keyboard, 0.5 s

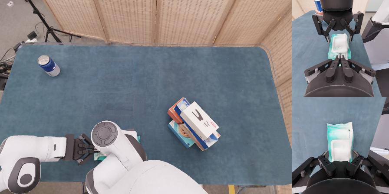R -127 810 73, -6 100 -2, 6 -1 -100, 85. L -211 813 65, 75 66 4, 5 1 -100, 1. Camera 864, 0 94 35, 100 0 0

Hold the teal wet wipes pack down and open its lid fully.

R> f3 w1 L> x1
